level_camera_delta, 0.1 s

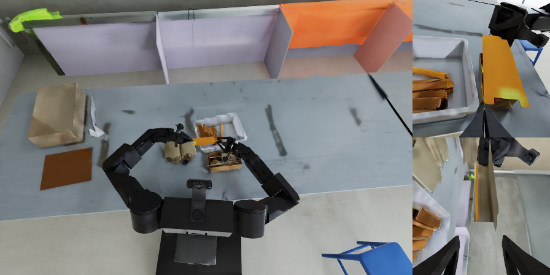R 82 1120 637, -88 3 48, -3 -100 0, 46. L -80 1120 644, 94 33 1, 7 -18 -98, 0. Camera 1333, 1 86 51, 100 -1 0

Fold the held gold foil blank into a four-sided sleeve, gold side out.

R496495486501514502499 L500498501500500500499
